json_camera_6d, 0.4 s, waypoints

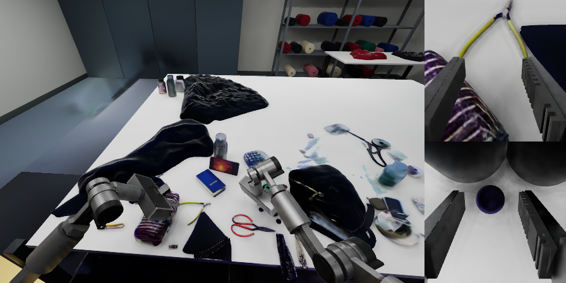R 220 290 818, 29 59 75, 62 48 -62, 32. L -144 226 700, 43 37 82, 64 52 -57, 33. Base. Camera 763, 0 -79 -61
{"right": {"position": [0.220, 0.290, 0.818], "rotation": [0.725, -0.650, 0.226, 0.622, 0.479, -0.619], "gripper": 0.032}, "left": {"position": [-0.144, 0.226, 0.700], "rotation": [0.640, -0.768, 0.010, 0.638, 0.524, -0.565], "gripper": 0.033}, "base": [0.000, 0.000, 0.000]}

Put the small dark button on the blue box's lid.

{"right": {"position": [0.220, 0.290, 0.818], "rotation": [0.725, -0.650, 0.226, 0.622, 0.479, -0.620], "gripper": 0.031}, "left": {"position": [-0.131, 0.351, 0.697], "rotation": [0.936, -0.346, -0.066, 0.184, 0.638, -0.747], "gripper": 0.032}, "base": [0.000, 0.000, 0.000]}
